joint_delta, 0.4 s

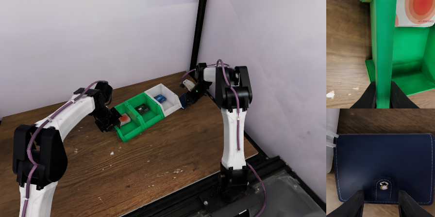R joints -18 128 95 -41 -16 -41, 480 -413 32, 35 17 -92, 43 -90 -1, 36. L joints -33 137 121 -61 12 -50, 418 -1 71, 9 -27 -96, 27 -92 29, 11. Camera -117 0 707, 64 -27 -72, -39 -92 0

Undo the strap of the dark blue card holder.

R500502504514488504499 L500500500500500500489
